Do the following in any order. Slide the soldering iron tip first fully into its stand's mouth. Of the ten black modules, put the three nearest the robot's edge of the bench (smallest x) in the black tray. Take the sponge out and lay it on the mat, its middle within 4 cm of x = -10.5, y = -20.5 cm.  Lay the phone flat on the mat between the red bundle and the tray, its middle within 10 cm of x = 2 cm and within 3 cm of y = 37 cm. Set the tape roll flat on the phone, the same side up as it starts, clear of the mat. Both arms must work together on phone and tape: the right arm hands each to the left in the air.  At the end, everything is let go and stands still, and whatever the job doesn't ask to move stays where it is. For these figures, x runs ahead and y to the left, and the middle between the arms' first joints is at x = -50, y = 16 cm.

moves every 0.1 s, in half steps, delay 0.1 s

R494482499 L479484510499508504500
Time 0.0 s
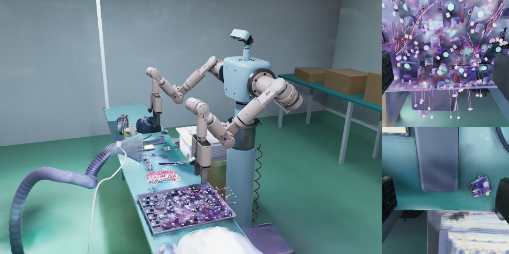C520 R443691785499600499465501594081e479657820 L514690591498600499468500595082e546657628

R495464497500500502500 L464472515497516505500
R487444493497500505500 L445454527496524509500
R483432492496500507500e465450513 L435444537497530512500
R483428492498500508500e461440518 L435442543497530514500
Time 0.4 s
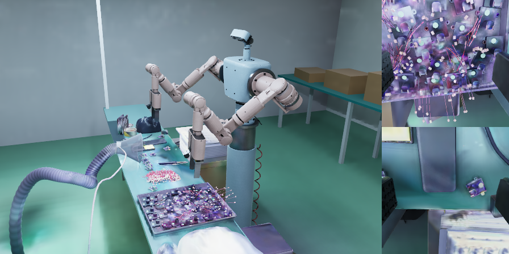C520 R441682785496600498466501594081e475652819 L505683596493600498480500598082e543653629

R482428498499498506500 L439442546497530514500
R480428496499500506500 L442442549499532512500e478468497
R481426494498500508500 L444442551499530512500e479468493
R483426492496500507500e471436512 L452444553499530512500
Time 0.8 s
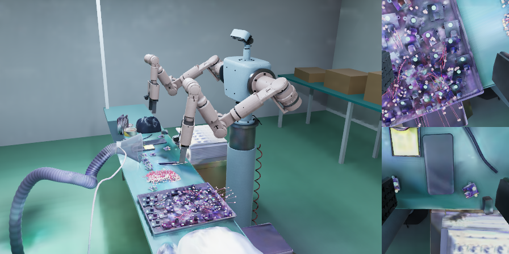C520 R436665784490599496466501594081e468639821 L489668609481598502508499600082e537644632

R483428492497500505500e473430519 L455444558501532513500
R480426498498498508500 L458444561503532513500
R482426496498500508500 L462444563503530513500e486472489
R483428494499500506500 L467446567503530513500
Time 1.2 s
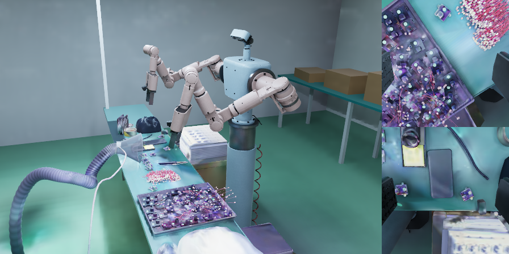C520 R432652782486599494467501594081e463627822 L481657621473596509528499596082e533637634

R483428492499500506500e483428511 L471448567503532513500
R483428492498500508500e486424517 L476448573506530511500
R482426498498500508500 L478448573506530511500
R482426496498500508500 L484448576506532511500
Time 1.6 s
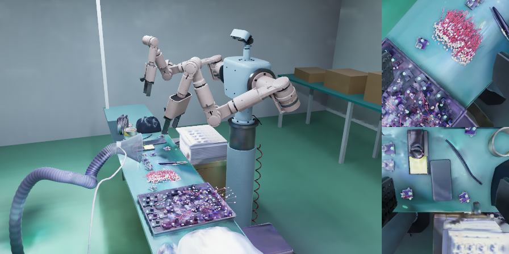C520 R428637781481598493468501595081e460614822 L475645637468593519549499587082e530630633

R483428494499500506500 L487448581506532510500
R487440495499500506500e499436512 L492458568507526508500
R491450494e502442519 L497468553505520507500
R496474499 L499486524501510504500
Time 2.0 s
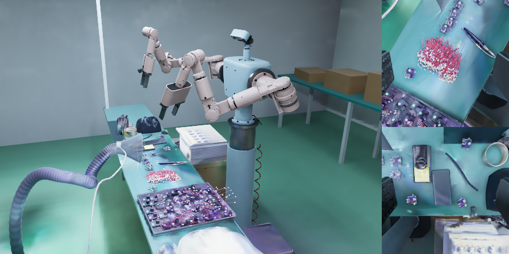C520 R425624780477597491468501595081e459602822 L472634654466589531566499575082e528624632

R500492500
L499506494
L499508494
L499506494e501504486
R504502501 L499504496e501502488
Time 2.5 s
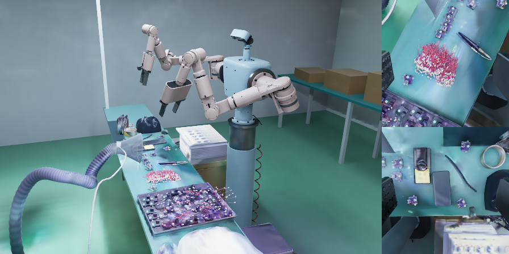C520 R424622780476597491469501595081e459598823 L472632657466588533569500572082e528623632

L499504496
hold
hold
R496508499500502502500e501506504
R485532501501504504500e501520513
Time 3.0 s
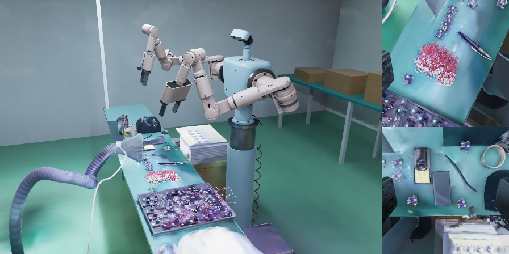C520 R424622780476597492469500595081e459600824 L472632657466588532569500572082e528623631

R472568504505504505500e505540526
R466602505509504508500e508556537
R470632508509504508500e514568548
R482658508509502506500e522574558
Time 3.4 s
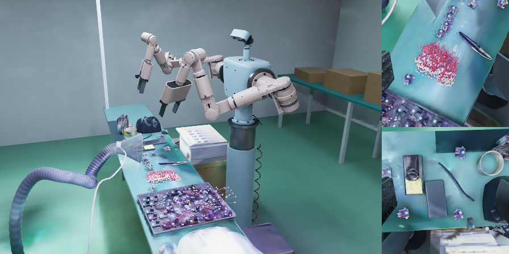C520 R418638780470595496472495596081e461607830 L472632657466588532569500572082e528623631

R502676511507498504500e529576564
R530688513506494499500e536574569
R561694513504492493500e542566570
R587688515501490488500e546556569
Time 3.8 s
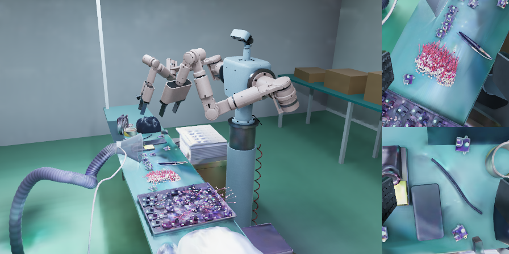C520 R420674781468595499470491595081e467622842 L472633657466588532569500572082e528623631

R607672517499490485500e547548565
R619648517498490483500e545536559
R615618517496492483500e540526550
R595584516497496485500e531516537
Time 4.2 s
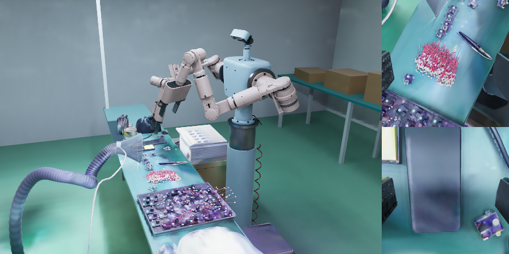C520 R444711784480598494462498593081e476632855 L472633657466588532569500572082e528623631

R559548513498498491500e518508522
R523518505e508504510
R506504501
hold
